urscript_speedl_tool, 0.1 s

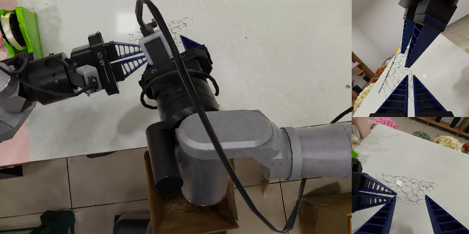R 0 647 196, -21 62 76, 89 -20 41, 56. L -36 680 193, 96 -1 27, 24 49 -84, 11. Camera 849, 2 100 9, 100 -2 0

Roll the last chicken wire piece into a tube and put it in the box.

speedl(in_tool([-0.002, -0.003, -0.001, 0.00, 0.00, 0.00]), a=5) # right
rq_move(218) # right
speedl(in_tool([-0.002, -0.004, -0.014, 0.00, 0.00, 0.00]), a=5) # left
rq_move(230) # left
